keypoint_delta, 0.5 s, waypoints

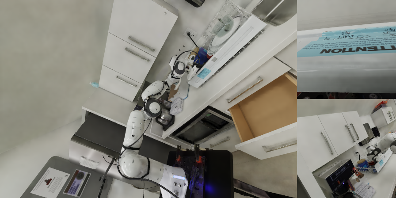R 108 517 1002, 19 98 -5, -76 18 63, 51. Camera 544, -31 16 94, 45 89 0

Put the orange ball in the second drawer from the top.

R501501505494502516512497500
